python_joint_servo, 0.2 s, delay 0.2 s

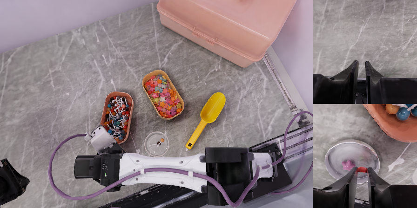R joints 70 129 102 -53 10 47, 161 119 34, 23 11 -97, 38 -93 -2, 17. L joints 23 67 59 -61 7 19, 209 383 153, 37 2 -93, 6 -100 0, 13. Camera 146 -8 752, 23 -7 -97, -35 -94 -1
right.servo_j([1.216, 2.248, 1.788, -0.928, 0.173, 0.815])
right.gripper.move(0.017)
left.servo_j([0.409, 1.173, 1.022, -1.069, 0.121, 0.325])
left.gripper.move(0.013)

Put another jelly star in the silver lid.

right.servo_j([1.228, 2.248, 1.803, -0.917, 0.207, 0.833])
right.gripper.move(0.010)
left.gripper.move(0.012)
